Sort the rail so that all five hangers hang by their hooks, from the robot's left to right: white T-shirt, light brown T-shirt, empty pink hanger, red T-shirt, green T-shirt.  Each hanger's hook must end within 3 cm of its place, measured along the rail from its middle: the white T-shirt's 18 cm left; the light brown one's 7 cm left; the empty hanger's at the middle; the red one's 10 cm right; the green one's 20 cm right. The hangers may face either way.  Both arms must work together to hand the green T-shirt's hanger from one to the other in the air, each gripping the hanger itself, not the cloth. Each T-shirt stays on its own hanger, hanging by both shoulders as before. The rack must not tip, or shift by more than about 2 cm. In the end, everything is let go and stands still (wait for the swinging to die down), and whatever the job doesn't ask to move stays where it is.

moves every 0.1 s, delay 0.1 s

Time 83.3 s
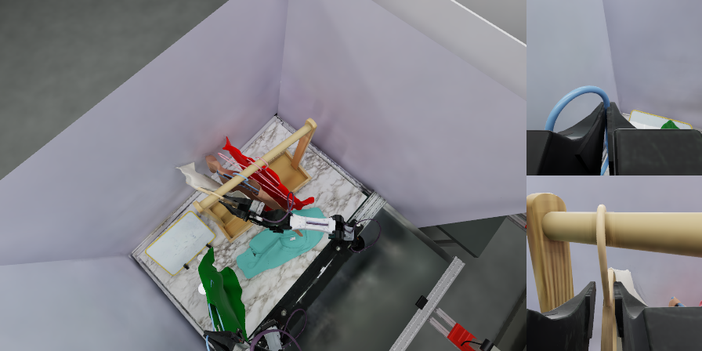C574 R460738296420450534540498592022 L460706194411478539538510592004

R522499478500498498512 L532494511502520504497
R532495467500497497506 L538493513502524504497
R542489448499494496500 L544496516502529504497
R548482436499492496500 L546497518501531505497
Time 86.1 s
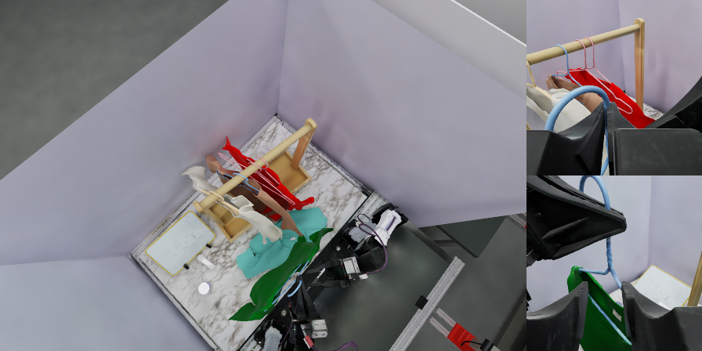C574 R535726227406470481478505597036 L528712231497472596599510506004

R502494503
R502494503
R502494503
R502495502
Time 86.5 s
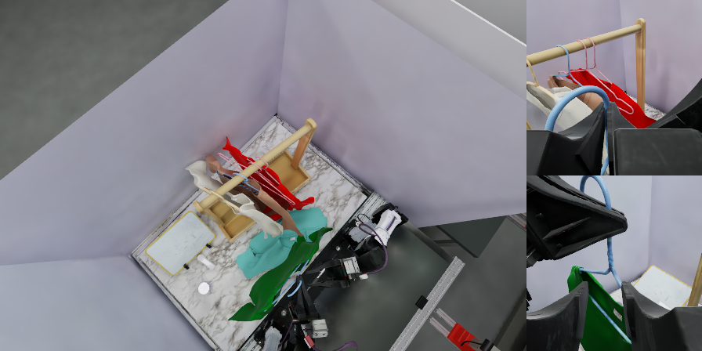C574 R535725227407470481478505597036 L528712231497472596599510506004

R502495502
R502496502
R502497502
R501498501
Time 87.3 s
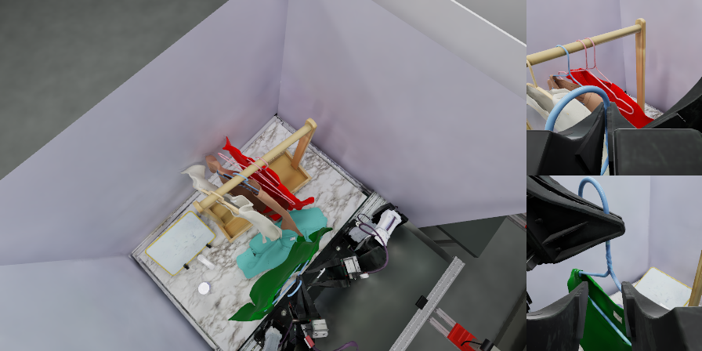C574 R536725228407469482479506598036 L528712231497472596599510506004

R501498501
R501499501
R501499501
R501498501
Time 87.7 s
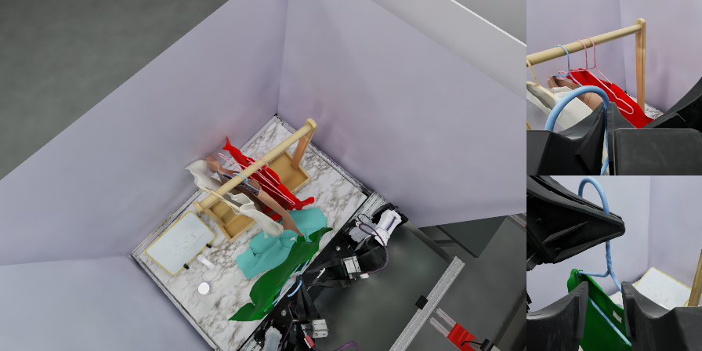C574 R536725228407469482479506598036 L528712231497472596599510506004

R501499501
hold
hold
hold
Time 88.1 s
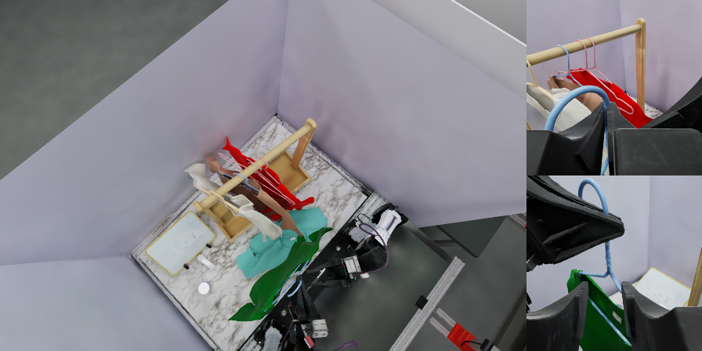C574 R536724228407469482479506598036 L528712231497472596599510506004

hold
hold
hold
hold
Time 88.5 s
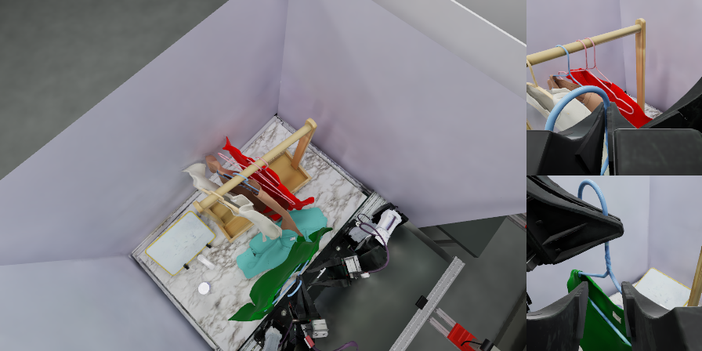C574 R536724228407469482479506598036 L528712231497472596599510506004

hold
hold
hold
hold
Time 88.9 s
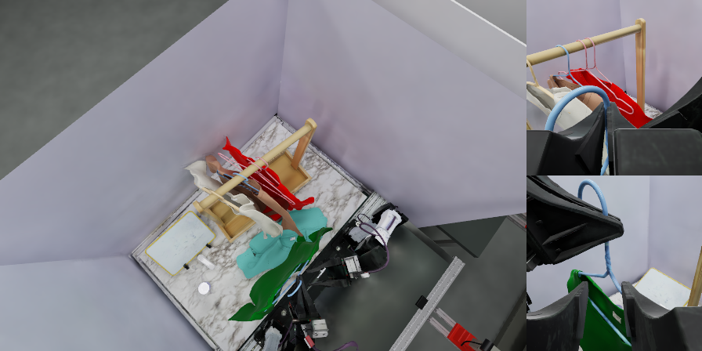C574 R536724228407469482479506598036 L528712231497472596599510506004

hold
hold
hold
hold
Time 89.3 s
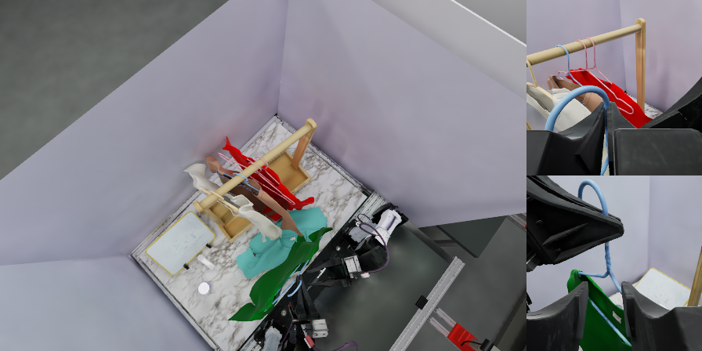C574 R536724228407469482479506598036 L528712231497472596599510506004

hold
hold
hold
hold
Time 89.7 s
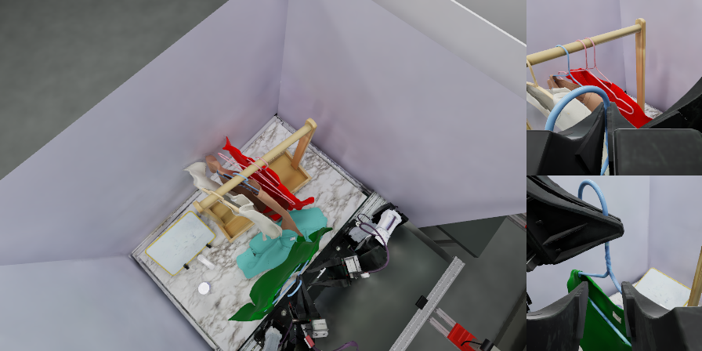C574 R536724228407469482479506598036 L528712231497472596599510506004

hold
hold
hold
hold
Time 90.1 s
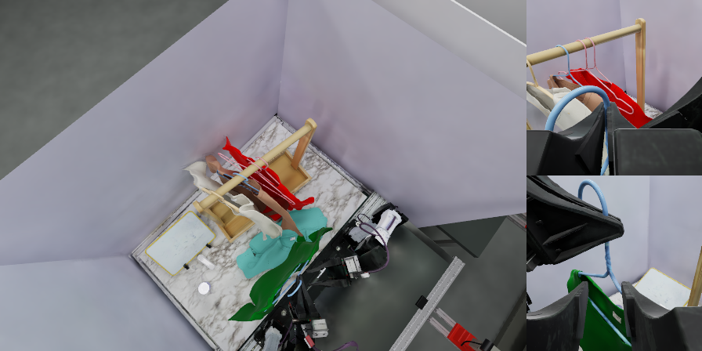C574 R536724228407469482479506598036 L528712231497472596599510506004

hold
hold
hold
hold
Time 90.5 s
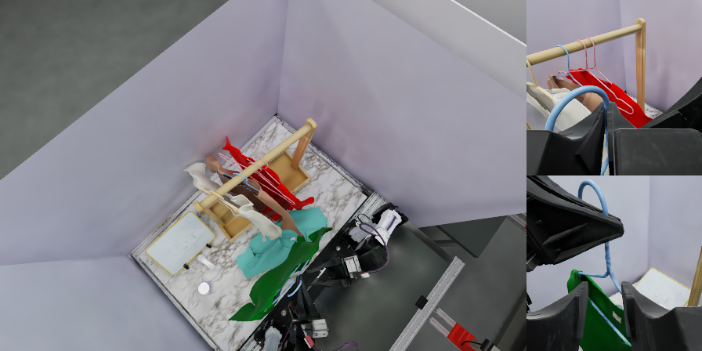C574 R536724228407469482479506598036 L528712231497472596599510506004

hold
hold
hold
hold
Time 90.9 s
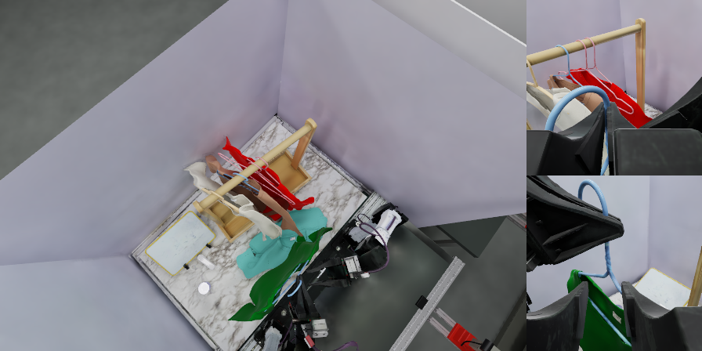C574 R536724228407469482479506598036 L528712231497472596599510506004

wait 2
L506501501499499500497
L512503503498498500497
L523504505497497499497
L527503507497494499497
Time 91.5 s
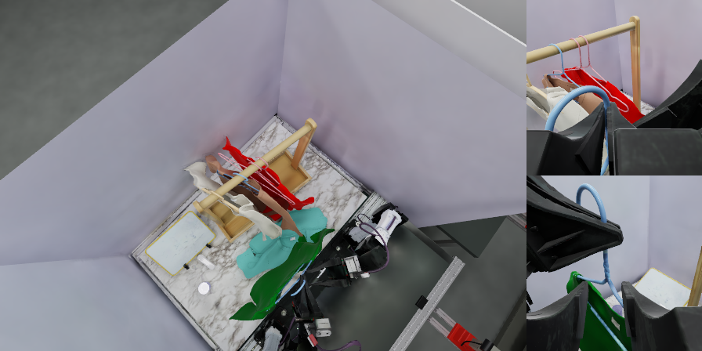C574 R536724228407469482479506598036 L533713232499474597599511504004

R500500499500499499492 L520498504499493498497
R499500499500499499492 L509491501502492497497
R499498499499499500490 L501494501501493498497
R500497499499499500495 L498495501501494499497
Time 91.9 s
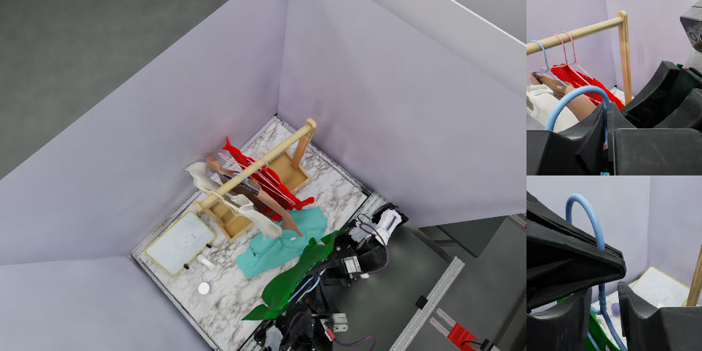C574 R536725228407470481479505598028 L543714234499476597599511504004

R500497499499499500486 L497496500500495499497
R500497499499500500489 L496496499501496499497
R499498499499500500480 L496497499
R499499500499500500487 L496497499
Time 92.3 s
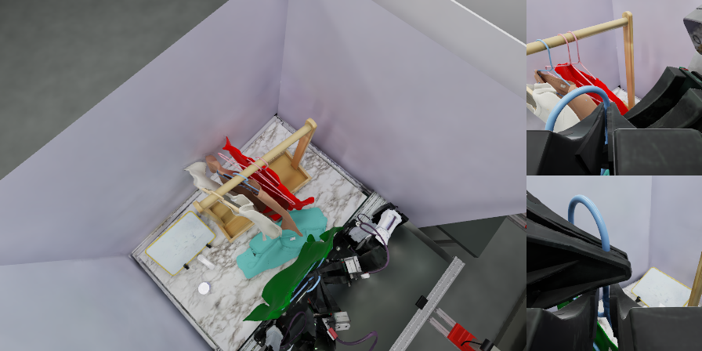C574 R536724228407469480478505597010 L543714234495476597599510508004

R498500501499501500493 L496497499
L496497499
L496497499
L497497499
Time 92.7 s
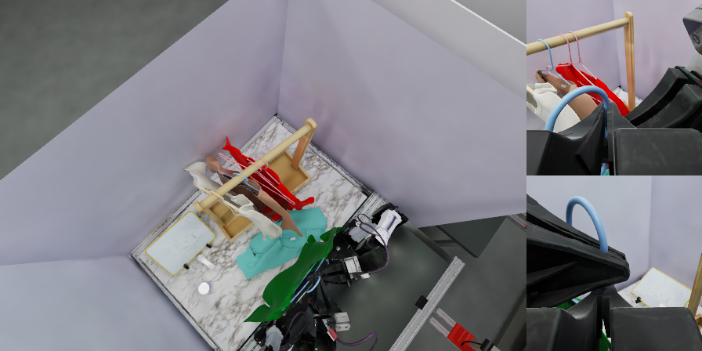C574 R536724228407469480478505597004 L543714234494476597599510508004

L498498500
L498498500
L498498500
L498498500
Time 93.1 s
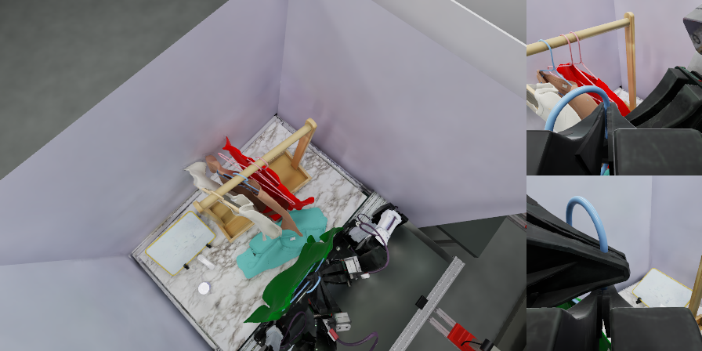C574 R536724227407469480478505597004 L543714234494475597599510509004

L498498500
L498499500
L499499499
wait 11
L499499499500501500518
L499499499500501500518
L501498492500501500530
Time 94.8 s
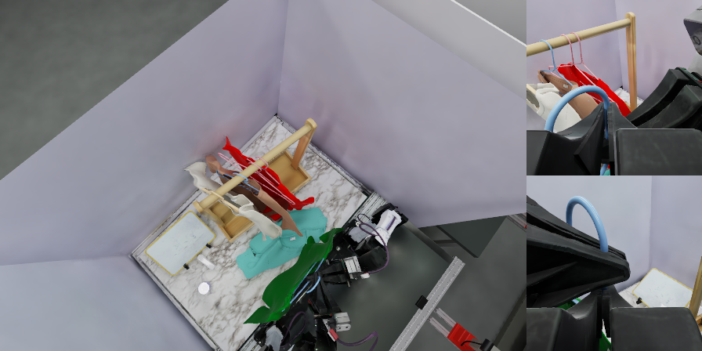C574 R536724228407469481478506597004 L542713234493475597599509509013

L503500486500500502516
R502499500 L505499471500500503511
R502499500 L504497458500498504500
R505496504 L500499455498497504500
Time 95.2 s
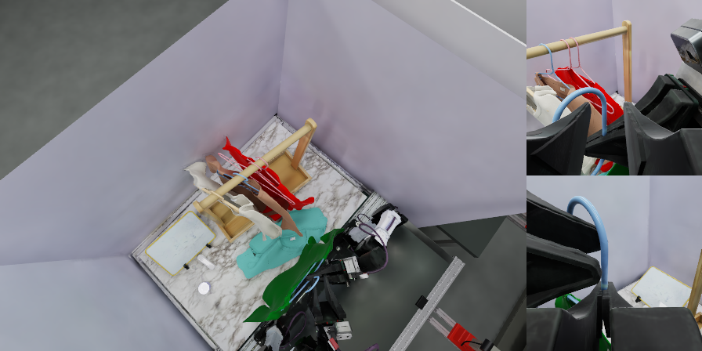C574 R535724228406470482479506598004 L544710228495472596600506507035

R508493509 L495502459496495504500
R516486520 L493507473494494506500
R525479530 L495511483493494507500
R540467547499499503497 L499512493494495508500
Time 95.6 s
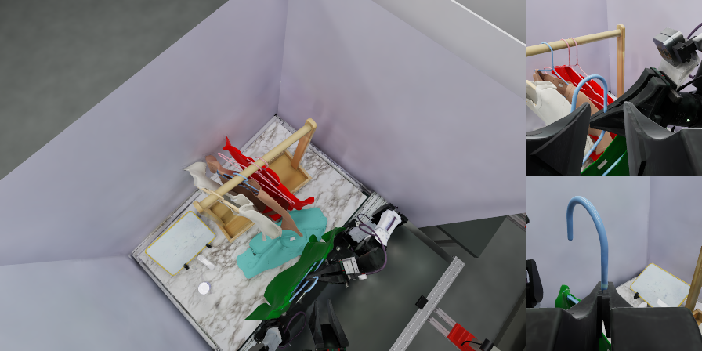C574 R535726228406473481479504598004 L544707215496471596600502505035

R552458559497499504497 L504512498495496510500
R562458565497500504497 L507512501496497510500
R564464563498500503497 L510511502497499511500
R564475556501502501497 L512511502497500511500
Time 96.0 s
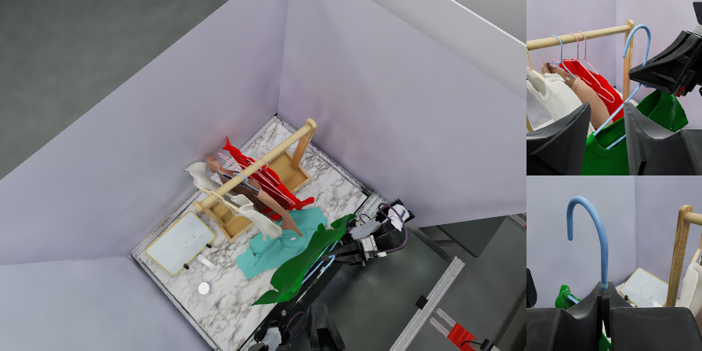C574 R549714247406468485482507598004 L541707213491473596600500509035

R560484549503503499497 L513511502497500512500
R561491541505505499497 L512510502497500511500
R561494540505507499497 L509507502498500509500
R566497538505510501497 L507505502499500506500
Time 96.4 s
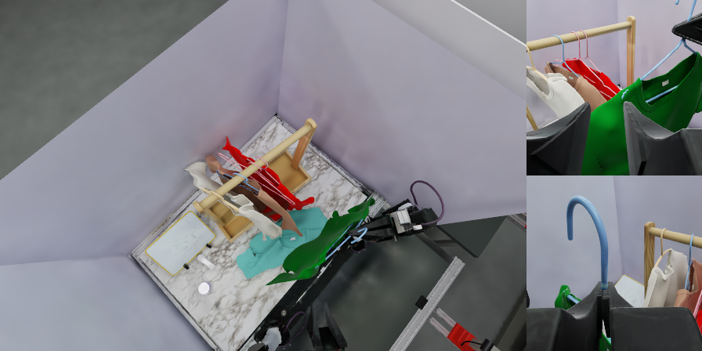C574 R569704266407463494491507599004 L542709213492474596599506510035

R570498532505509502497 L505503501499501503500
R573501531506517503497 L504501501
R573503531506524503497
R560508525506530501497 L500498500
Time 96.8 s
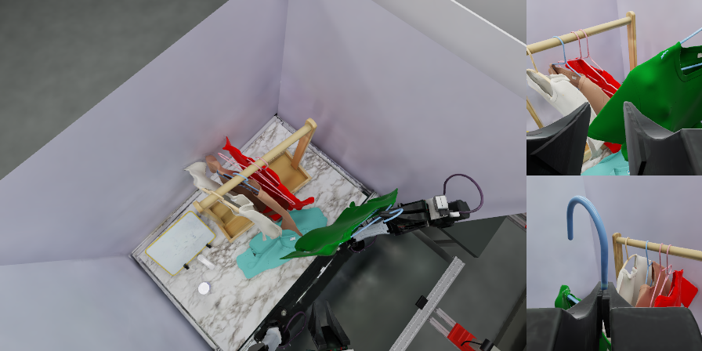C574 R593700279411456508506508600004 L544711214494475597599513510035

R550510522505533499497 L499497499501501497500
R535510521504536496497 L499496499501500496500
R525507523502538495497 L498496499501500497500
R513505526500539494497 L498496500501500497500
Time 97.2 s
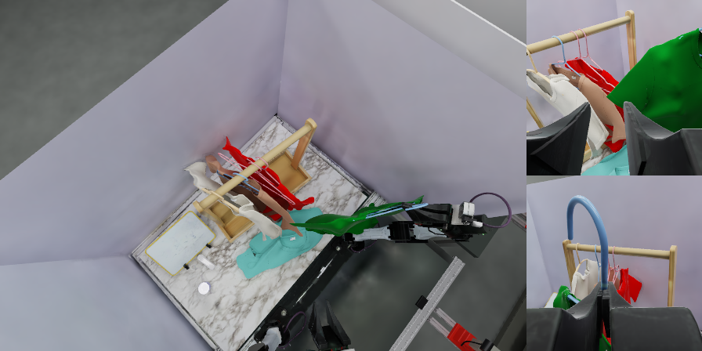C574 R610702287420453537539506592004 L544711214494476597599513509035

R503504528498540493497 L497497500
R486504536496540492497 L498498500
R475503542494540493497
R460505548494533497497
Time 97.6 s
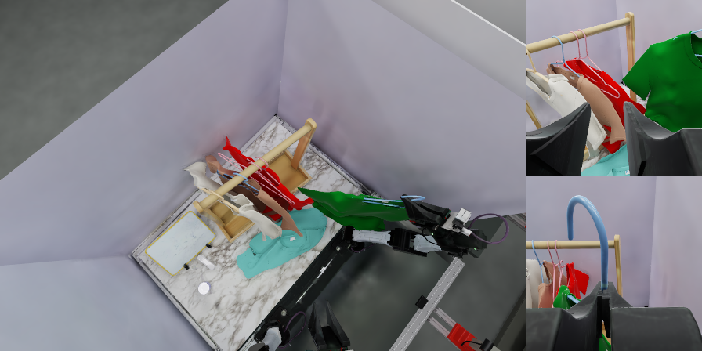C574 R610705295437462568572503569004 L544710213494475597599511509035

R451506550495527500497
R443506549498517504497
R444504545501510507497
R445501541503503511497
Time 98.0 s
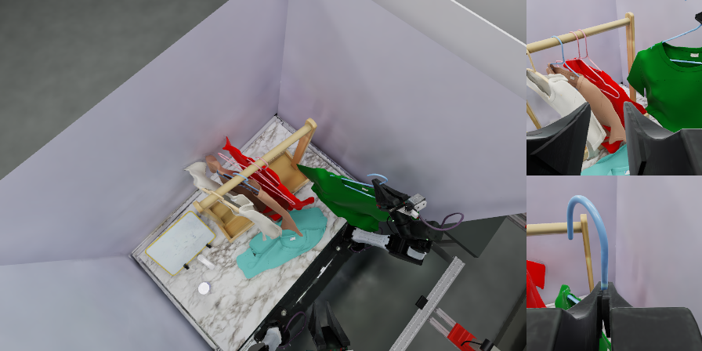C574 R592715312455476586589498546004 L544710213494475597599510509035

R441500536505497512497
R437501535506494511497
R437503536506495509497
R441504540505498508497
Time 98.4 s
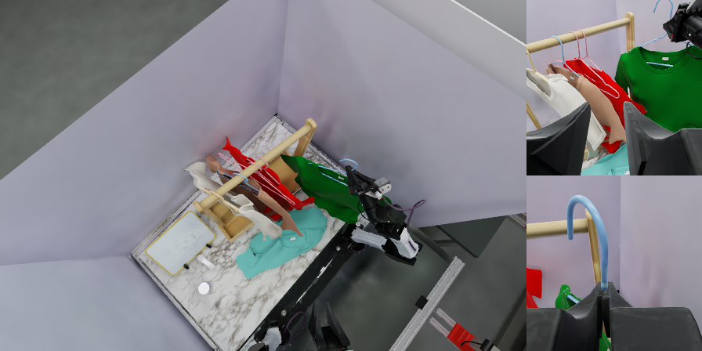C574 R571723326457477587590501544004 L544710213494475597599510509035

R447503541506500508497
R461497538507503510497
R471493536507505510497
R485487527507505510497
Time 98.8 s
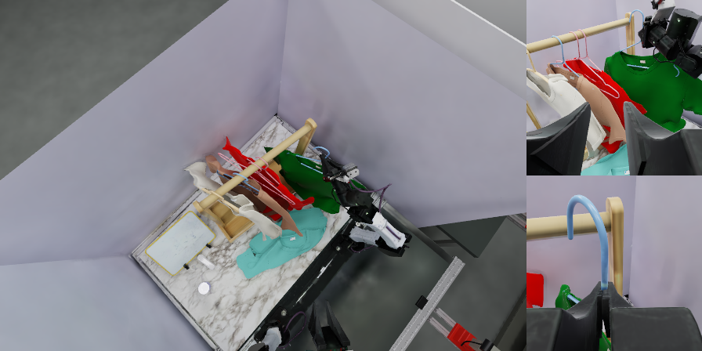C574 R552732339457478588590501544004 L544710213494475597599510509035

R495483521507506510497
R504482511506504509497
R508482504505503507497
R508485501504502506497
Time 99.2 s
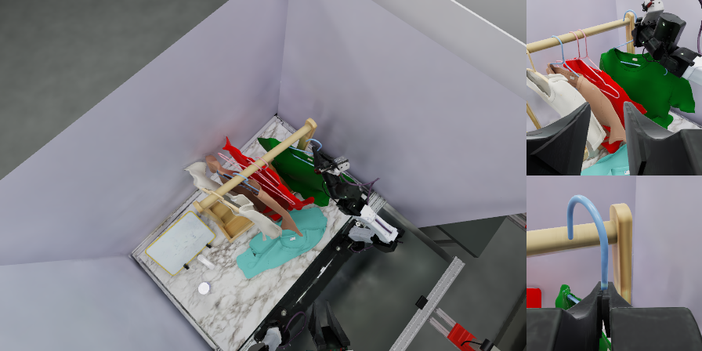C574 R547731346461473588591504541004 L544710213494475597599510509035

R507488500503502504497
R506489500503502504497
R506490500503502504497
R506491500503502503497
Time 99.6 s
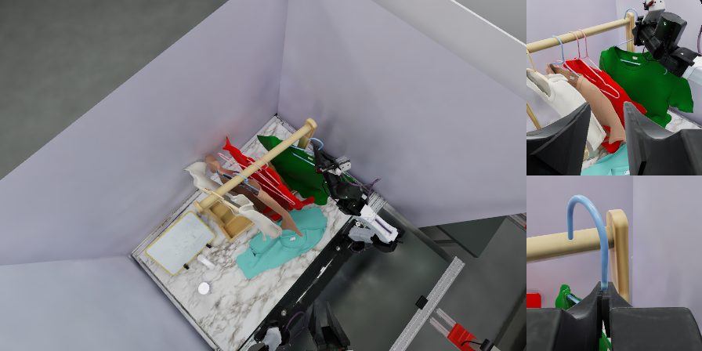C574 R548730346463471588591505540004 L544710213494475597599510509035

R504493500
R503497500
hold
hold
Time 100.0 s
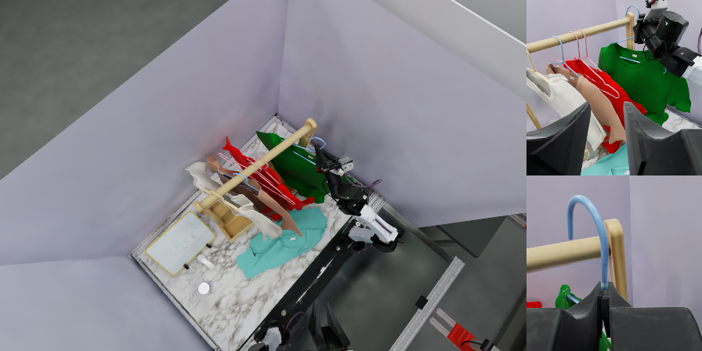C574 R549728346465468588592507539004 L544710213494475597599510509035

hold
hold
hold
hold
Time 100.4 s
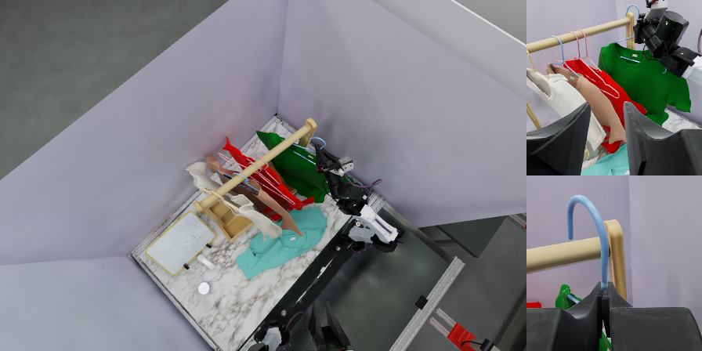C574 R549728346465468588592507539004 L544710213494475597599510509035

hold
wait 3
R496499505
R492498509500498500497
R485497516
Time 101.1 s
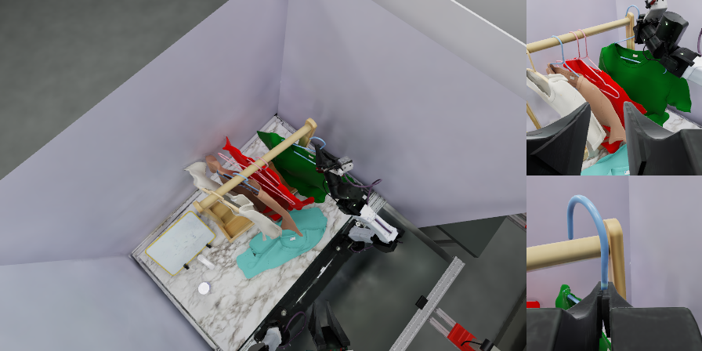C574 R549728347465468588592506539004 L544710213494475597599510509035

R476495521501497500497
R469494521502496500497
R467494519502495501497
R472493514503496502497
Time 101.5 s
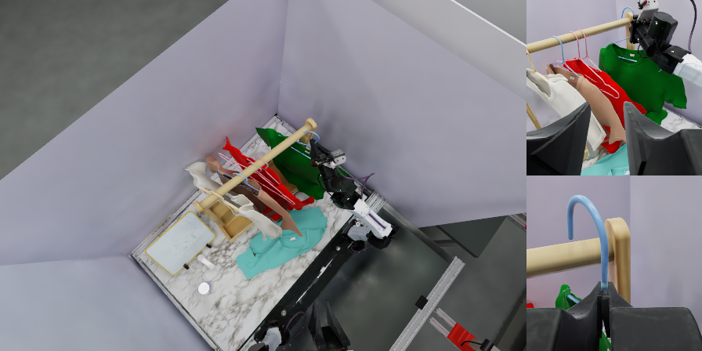C574 R544730354465471589592504538004 L544710213494475597599510509035

R478490510503496504497
R487487504504497504497
R493484499504497505497
R494488498504497505497
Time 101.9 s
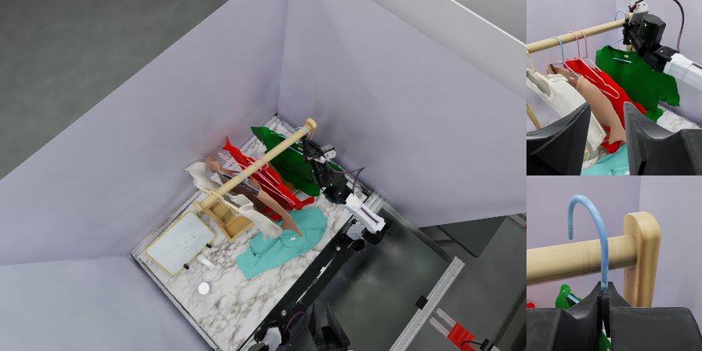C574 R537733358463472588592503539004 L544710213494475597599510509035

R492493500503498505497
R489502501503498504497
R486512503502498503497
R484520505
